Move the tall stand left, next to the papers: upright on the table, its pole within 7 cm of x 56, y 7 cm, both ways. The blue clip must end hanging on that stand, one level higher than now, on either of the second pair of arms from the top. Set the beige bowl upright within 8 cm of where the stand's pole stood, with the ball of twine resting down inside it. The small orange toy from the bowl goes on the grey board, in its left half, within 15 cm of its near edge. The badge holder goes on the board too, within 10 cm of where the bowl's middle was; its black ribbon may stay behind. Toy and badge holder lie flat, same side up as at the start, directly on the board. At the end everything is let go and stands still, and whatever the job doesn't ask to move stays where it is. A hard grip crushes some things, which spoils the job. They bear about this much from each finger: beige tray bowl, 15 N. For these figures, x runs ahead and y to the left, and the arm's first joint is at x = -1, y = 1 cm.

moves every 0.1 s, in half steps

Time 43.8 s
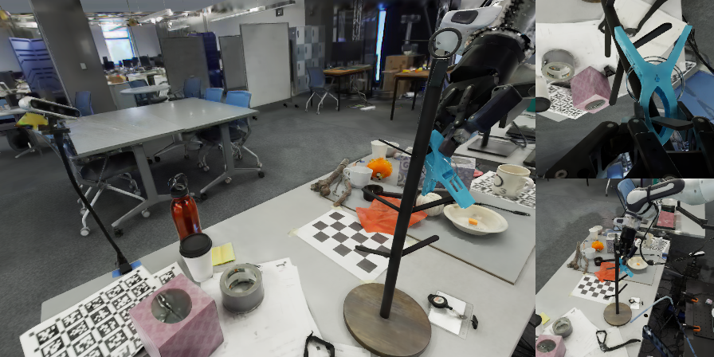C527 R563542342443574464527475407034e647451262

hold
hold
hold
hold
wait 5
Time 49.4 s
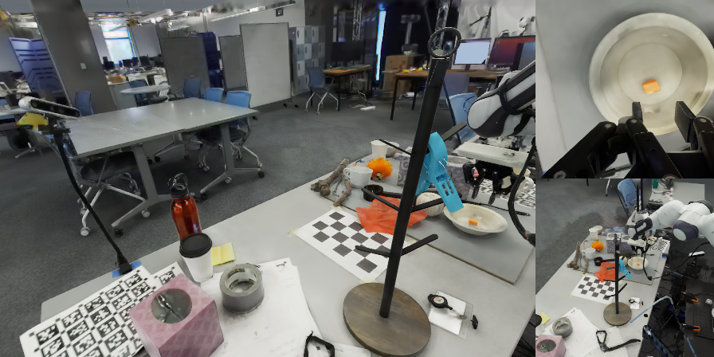C527 R655614413502600502446500584037e641492307

R489506513495504503500
R491502504
R494502502
R496504501
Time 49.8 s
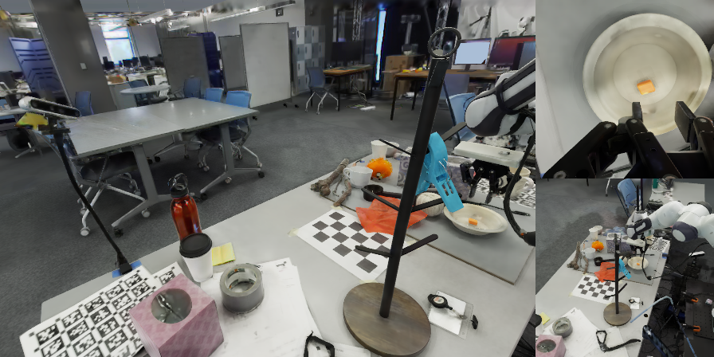C527 R654614414501600501447500585037e641494308

R497504500
R498506501
R498504501
hold
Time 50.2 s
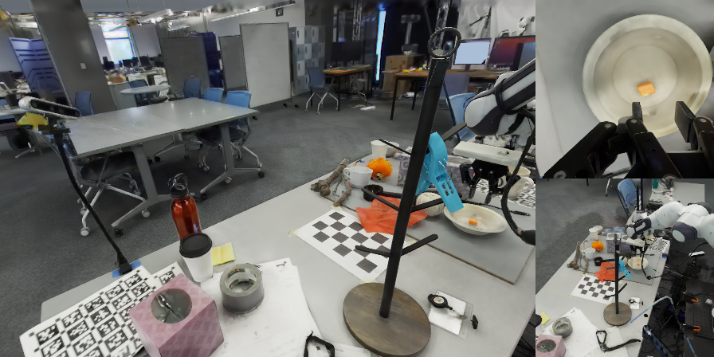C527 R654615414500600499447501585037e642495309

hold
hold
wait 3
R503514498500486500500
R505530497500472500500
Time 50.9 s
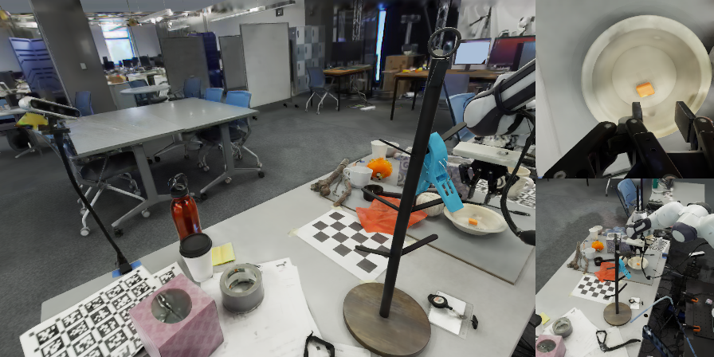C527 R654615414500600499445501584037e642495309

R508552497500454500500
R514568500502442499500
R517574507505444497500
R520576510505450497500
